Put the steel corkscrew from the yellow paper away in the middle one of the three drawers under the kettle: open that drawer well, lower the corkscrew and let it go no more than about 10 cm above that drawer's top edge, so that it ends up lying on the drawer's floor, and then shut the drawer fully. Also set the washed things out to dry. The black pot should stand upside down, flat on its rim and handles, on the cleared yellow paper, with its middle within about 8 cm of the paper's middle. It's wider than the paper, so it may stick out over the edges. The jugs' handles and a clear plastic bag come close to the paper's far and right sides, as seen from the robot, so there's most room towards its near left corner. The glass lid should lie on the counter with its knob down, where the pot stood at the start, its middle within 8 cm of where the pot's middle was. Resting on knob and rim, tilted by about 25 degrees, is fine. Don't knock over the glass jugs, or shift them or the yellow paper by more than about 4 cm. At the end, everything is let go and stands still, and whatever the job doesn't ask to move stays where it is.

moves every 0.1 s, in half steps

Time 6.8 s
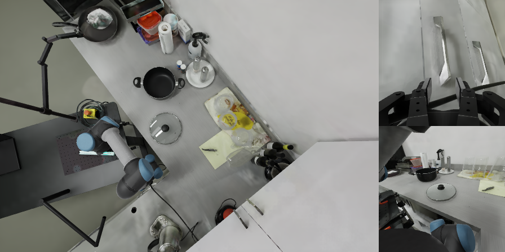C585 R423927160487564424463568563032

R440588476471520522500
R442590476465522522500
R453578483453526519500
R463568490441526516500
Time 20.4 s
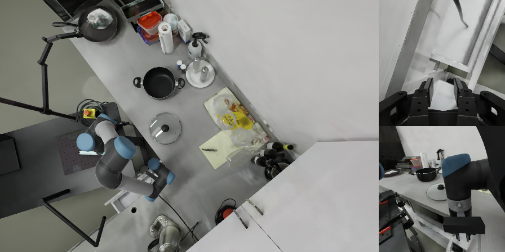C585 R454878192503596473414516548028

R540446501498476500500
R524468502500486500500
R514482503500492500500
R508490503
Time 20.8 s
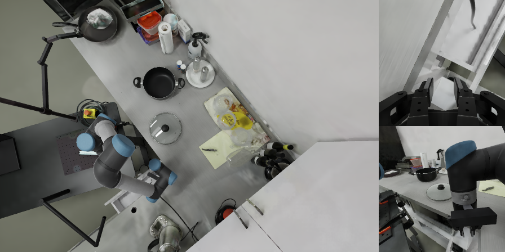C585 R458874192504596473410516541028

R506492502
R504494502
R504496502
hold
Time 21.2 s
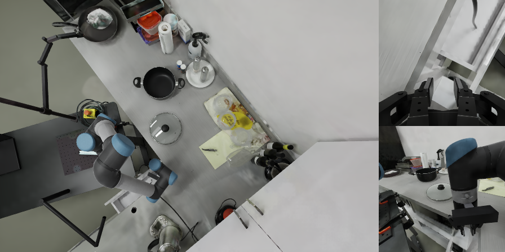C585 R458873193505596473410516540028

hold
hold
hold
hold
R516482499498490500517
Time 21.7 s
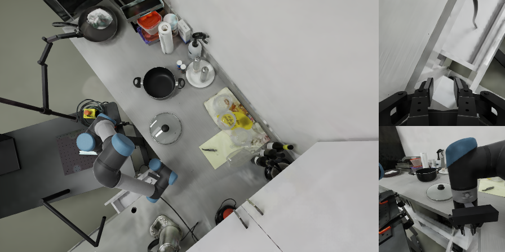C585 R459873193505596473410516540028

R534462498498480500517
R554444502496466500517
R569434505496456500517
R589428516496444500509
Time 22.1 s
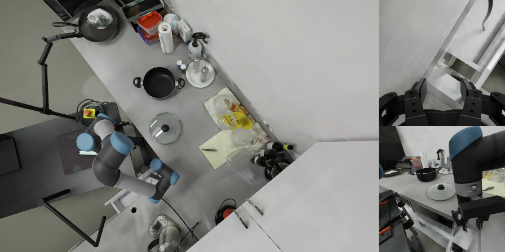C585 R464867193508596472406516529044

R604426523496434500500
R629428538494418500500
R648430550492406501500
R669440567490390499500
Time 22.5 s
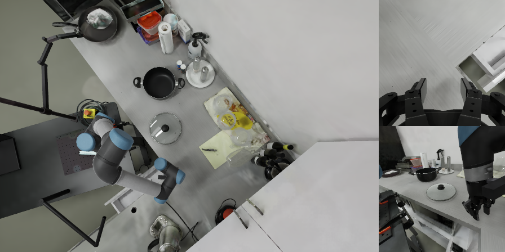C585 R479858197517595474401517497044

R684450580488380499500
R697464595484372497500
R703474605480366493500
R706482615475364490500
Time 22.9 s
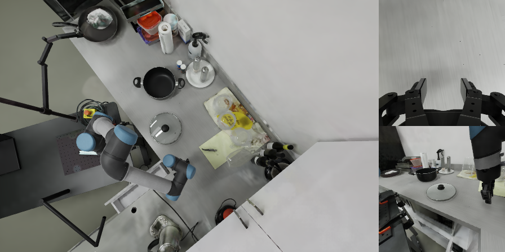C585 R502853207530593481417516447044

R706488621471362488500
R701492625467366484500
R695496625465370480500
R674498617465384480500
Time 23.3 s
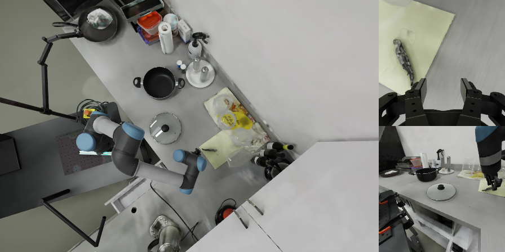C585 R527851221545589490459511409044

R655500608466396478500
R611502577475426484500
R572504551483452489500
R538506528490474495500
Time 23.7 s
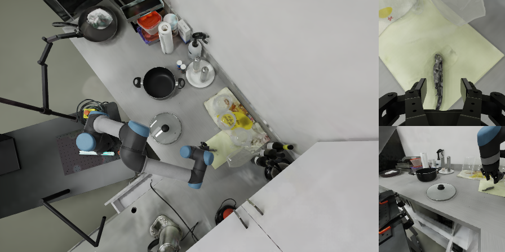C585 R542850232553585498493502400044

R519508515494488496500
R508508505498494498500
R504508504
R500508500
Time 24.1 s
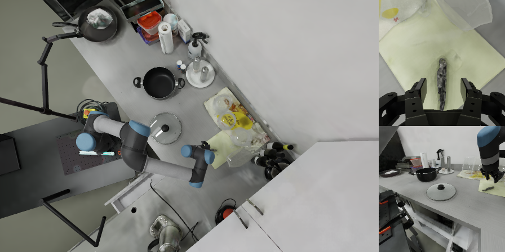C585 R544850233555584498497500400044

R500506500
hold
hold
hold
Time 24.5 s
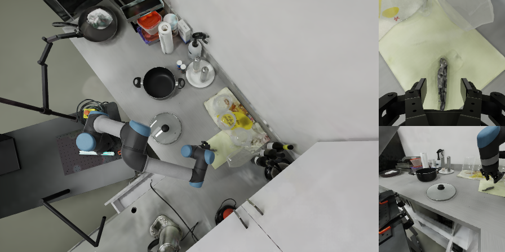C585 R544851233555584499497500400044

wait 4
R508522499
R518546499
R526564498
R532574500
R532572500
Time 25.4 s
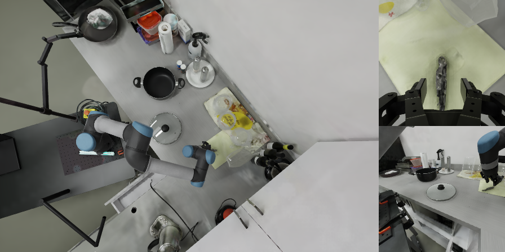C585 R546858233554584499497501400044

R530568502
R526560502
R522554503
R516538503
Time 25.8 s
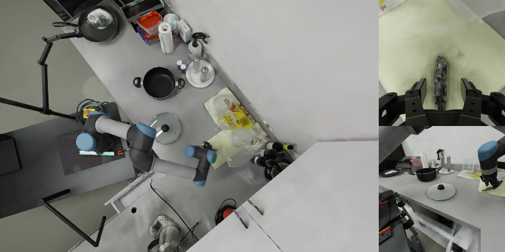C585 R549866232554584499497501400044

R512524503
R508512503500500498460
R506506504500500498460
R504502504500500498460
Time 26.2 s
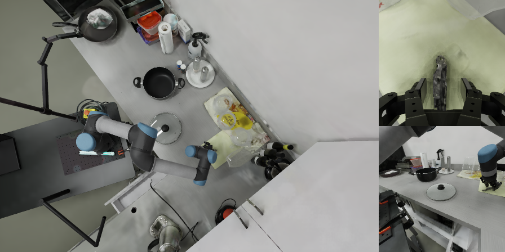C585 R550868232554584499496501400040

R504502504
R502502504498498500464
R500502504498498500479
R500500502500498500482
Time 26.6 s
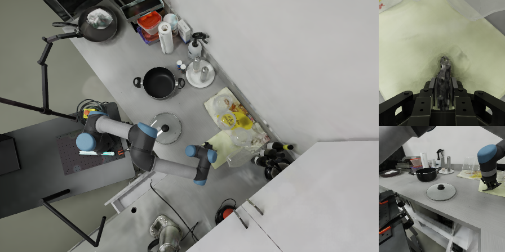C585 R550868233555584498497500400017

R500500502500500500482
R500500500500500500482
R498502500
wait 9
R494478500
R488456501
R484434501
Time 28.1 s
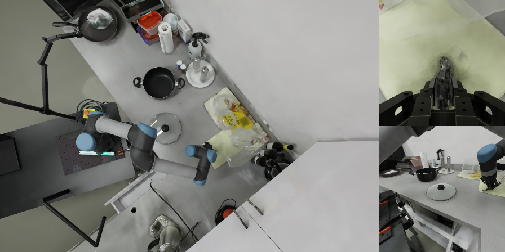C585 R550866233555584499497500400017

R482416499
R486428499
R490446499
R494464496
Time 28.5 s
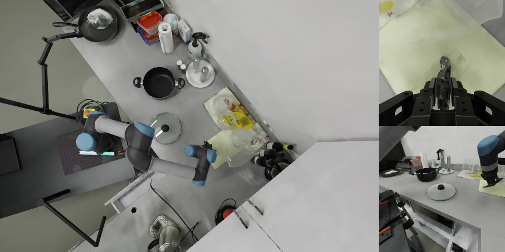C585 R548859233555584499497500400017

R498476496
R500482496
R500486496
R500488496
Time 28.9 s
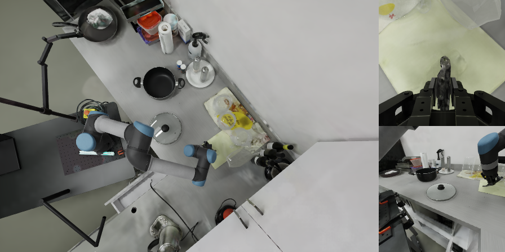C585 R548857233555584499497500400017

R500492496
R500496496
hold
hold
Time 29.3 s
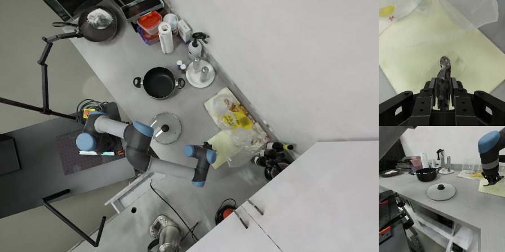C585 R548856233555584498497500400017

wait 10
R457504485505516512490
R416504467507534522490
R375502452510550529490
R348498440510562533490
